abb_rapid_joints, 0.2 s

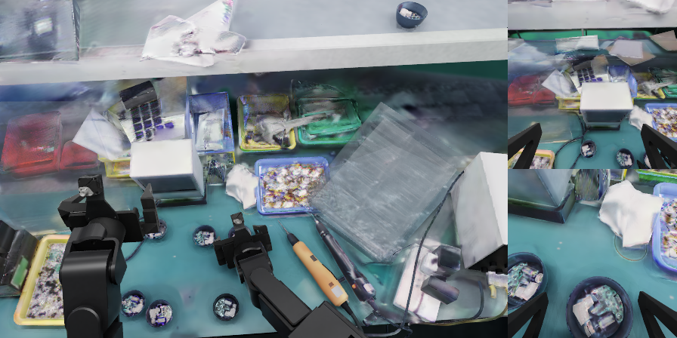R joints -19 -7 38 -46 -16 -18 12, 491 31 37, 75 21 -62, 27 -96 0, 91. L joints 3 -5 2 121 5 0 -54, 442 228 374, 94 0 -35, 0 -100 -1, 99. Camera 111 13 940, 54 -4 -84, -7 -100 0
T_ROB_R: MoveAbsJ [-19.4,-7.0,38.0,-45.5,-15.7,-17.7,12.3], vmax, fine, tool0;
T_ROB_R: g_MoveTo 91.2;
T_ROB_L: MoveAbsJ [3.4,-5.2,1.9,120.7,5.0,0.4,-54.2], vmax, fine, tool0;
T_ROB_L: g_MoveTo 99.1;

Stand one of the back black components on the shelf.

T_ROB_R: MoveAbsJ [-19.4,-7.0,38.1,-45.5,-15.7,-17.7,12.3], vmax, fine, tool0;
T_ROB_R: g_MoveTo 89.2;
